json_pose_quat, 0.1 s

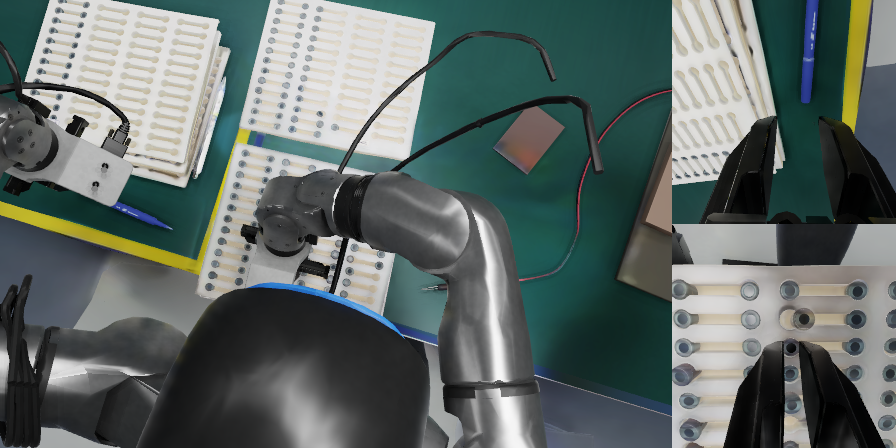R 120 80 12, -39 -2 -92, -5 100 0, 8. L 165 338 107, 0 10 -100, -99 11 1, 24. Camera 100 5 688, 16 5 -99, 28 -96 0
{"right": {"position": [0.120, 0.080, 0.012], "rotation": [0.197, 0.023, -0.980, 0.006], "gripper": 0.008}, "left": {"position": [0.165, 0.338, 0.107], "rotation": [0.033, -0.665, 0.745, 0.035], "gripper": 0.024}}

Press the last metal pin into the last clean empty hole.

{"right": {"position": [0.119, 0.079, 0.010], "rotation": [0.195, 0.028, -0.980, 0.006], "gripper": 0.000}, "left": {"rotation": [0.033, -0.665, 0.745, 0.034]}}
